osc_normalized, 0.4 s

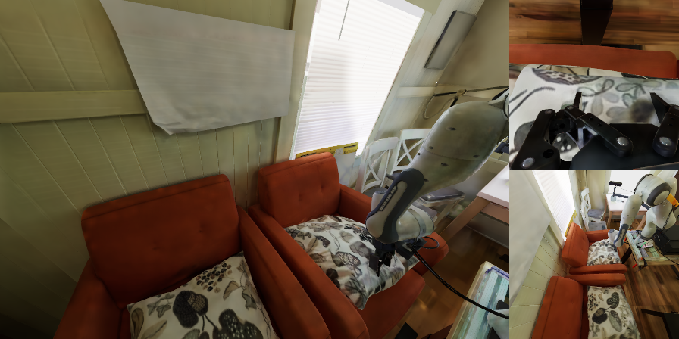R 283 11 -137, -36 5 -93, 3 100 5, 87. Camera 256 663 548, 73 -45 -52, -50 -86 3

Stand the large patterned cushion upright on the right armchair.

[-0.001, 0.002, -0.001, 0.000, 0.000, 0.000, -1.00]
